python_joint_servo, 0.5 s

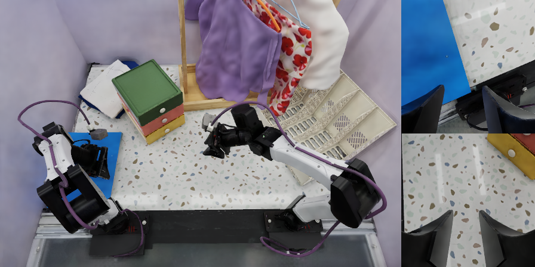R joints 40 79 51 -9 -37 -23, 224 5 170, 11 87 -48, 99 -13 -2, 38. L joints 36 78 53 -70 21 50, 157 372 99, 14 -34 -93, -23 -92 31, 53. Camera -157 31 973, 48 -1 -88, -1 -100 1
right.servo_j([0.694, 1.373, 0.888, -0.159, -0.641, -0.409])
right.gripper.move(0.038)
left.servo_j([0.632, 1.358, 0.922, -1.230, 0.374, 0.864])
left.gripper.move(0.053)

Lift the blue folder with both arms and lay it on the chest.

right.servo_j([0.840, 1.602, 0.943, 0.107, -0.576, 0.093])
right.gripper.move(0.044)
left.servo_j([0.854, 1.288, 0.827, -1.178, 0.561, 0.650])
left.gripper.move(0.048)
